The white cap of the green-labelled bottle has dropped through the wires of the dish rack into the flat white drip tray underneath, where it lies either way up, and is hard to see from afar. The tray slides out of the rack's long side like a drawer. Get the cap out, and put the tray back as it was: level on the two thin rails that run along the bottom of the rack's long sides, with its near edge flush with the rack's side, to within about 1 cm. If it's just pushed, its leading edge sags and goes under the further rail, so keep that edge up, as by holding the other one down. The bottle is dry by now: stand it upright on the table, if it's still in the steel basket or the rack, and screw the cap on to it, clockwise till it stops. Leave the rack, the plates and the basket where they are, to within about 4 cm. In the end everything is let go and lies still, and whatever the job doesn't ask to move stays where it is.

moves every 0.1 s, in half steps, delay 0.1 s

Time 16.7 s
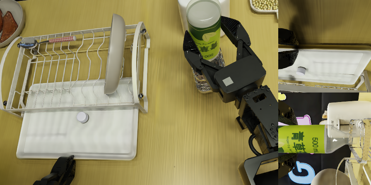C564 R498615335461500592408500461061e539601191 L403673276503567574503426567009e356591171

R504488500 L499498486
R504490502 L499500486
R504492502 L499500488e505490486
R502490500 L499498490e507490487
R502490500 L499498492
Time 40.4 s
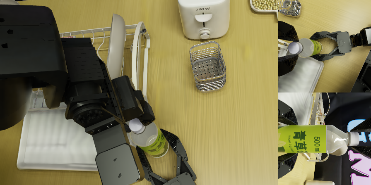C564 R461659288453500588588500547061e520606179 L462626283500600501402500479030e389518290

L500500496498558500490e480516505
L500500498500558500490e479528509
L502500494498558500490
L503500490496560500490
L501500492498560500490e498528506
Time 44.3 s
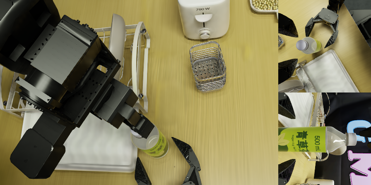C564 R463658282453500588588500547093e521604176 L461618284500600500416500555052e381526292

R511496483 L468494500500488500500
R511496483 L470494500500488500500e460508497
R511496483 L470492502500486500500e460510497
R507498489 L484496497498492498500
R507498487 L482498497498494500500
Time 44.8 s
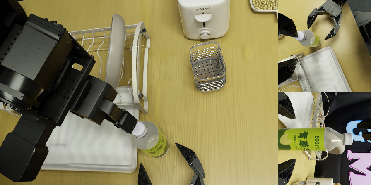C564 R465657279453500588588500547093e523602174 L454617285500600500411500546052e373527291

R509494485 L476500498500492500500
R509494483 L468500500500488500500
R509494483 L468500502500488500500
R509494483 L468500502500488500500
R511494483 L468500500500490500500
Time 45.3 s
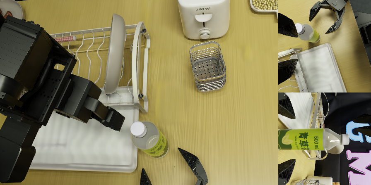C564 R467656276453500588588500547093e525600172 L447617285500600500407500537052e366527289

R511494483 L468500500500490500500
R507496487 L478500501500492500500
R509494483 L490500501500474500500
R513490479 L498500500500456500500
R516490473 L498500494500450500500e488524499
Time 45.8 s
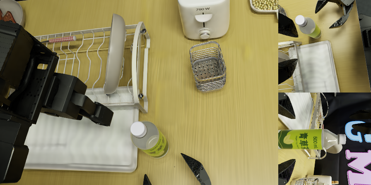C564 R469654272453500588588500547093e527598170 L443617286500600500401500516052e360528288

R514490473 L500500494500450500500e492528501
R511494479 L503502490498464498500
R507496489 L503500492498448498500
R504498498 L502500494498450500500
L505500492500442500500
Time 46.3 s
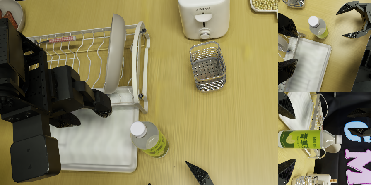C564 R471653268453500588588500547093e529596167 L442617286500600500404500471052e360532288

L506500494500450498500
L507500489500442498500e535540514
L504500494500450500500
L507502485498432498500
L505494490490410497500
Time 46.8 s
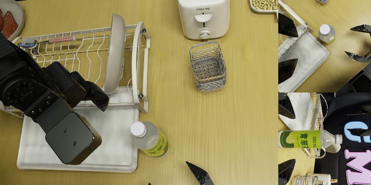C564 R471653268453500588588500547092e529596167 L441617287499600501433500425052e368536291

L509500487498432498500
L506490502504406500500e577418505
L500484500504372504500e565354490
L497474492502336504500e550332475
L501462492504302506500e530326466
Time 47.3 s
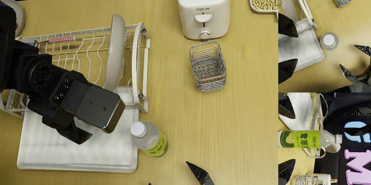C564 R471653268453500588588500547092e529596167 L442623284501600495460496409052e375531292

L507448508509264507500e505334460
L508442530513230513500e475358456
L507440550513202519500e437404462
L500442566512182525500e370548481
L487448575508168530500e349628484
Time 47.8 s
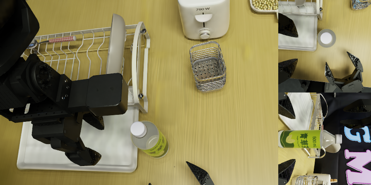C564 R471653268453500588588500547092e529596167 L447622277511599493515491402052e374522290

L454464567498200530500e350632480
L415478552486242531500e366606471
L380498532478294532500e385574466
L373514513478348528500e405550466
L384524498483396521500e422538467
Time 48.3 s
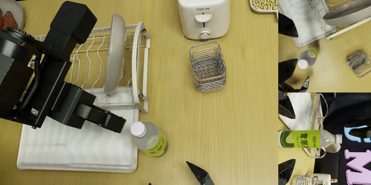C564 R471653268453500588588500547092e529596167 L446619287509599506596492474052e357535287

L417526488491446509500e438530470
L457522489498482498500
L478514498502492498500
L478516496502490498493
L478518496504490496493
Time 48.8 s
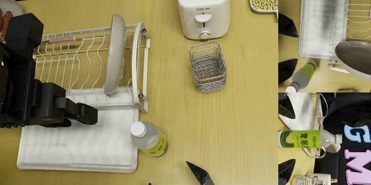C564 R471653268453500588588500547092e529596167 L433623286506600506600494502051e345541281

L474520496502490496495
L474520496502490496500
L474520498504488496500
L474520494502488496500
L478518494502490496500
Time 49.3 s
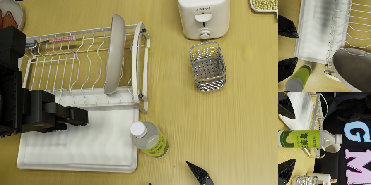C564 R471653268453500588588500547092e529596167 L427628286509599510599490511047e338543276

L478520496502490496500
L478522494502488496500
L476522494504488496500
L475522492504488496500
L475524490502486496500
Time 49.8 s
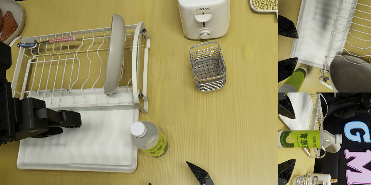C564 R471653268453500588588500547092e529596167 L422632286512598515597485520047e332546270

L479522491502488496500
L479522491502488496492
L479522491504488496492
L477524488504486494493
L479524485502486494500
